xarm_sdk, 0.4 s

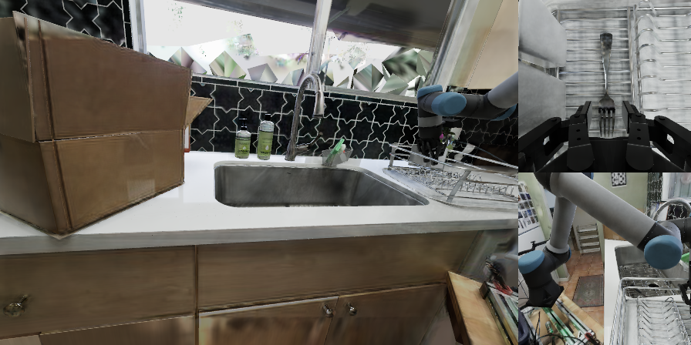R 651 -144 343, -2 -37 -93, -100 4 0, 36. Camera -173 650 511, 94 -7 -33, -4 -99 10
arm.set_servo_cartesian([651.5, -143.9, 343.2, 179.8, -21.8, -92.4])
arm.set_gripper_position(361)

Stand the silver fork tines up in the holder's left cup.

arm.set_servo_cartesian([651.9, -142.4, 299.7, 179.7, -21.8, -92.9])
arm.set_gripper_position(362)
